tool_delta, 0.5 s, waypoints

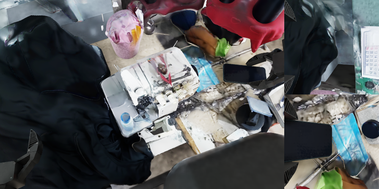R 399 675 340, -64 76 9, 14 0 99, 79. L -329 511 101, -14 26 96, 99 3 14, 94. Camera 698, 0 93 36, 100 0 0

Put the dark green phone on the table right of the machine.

R488506509499500499459
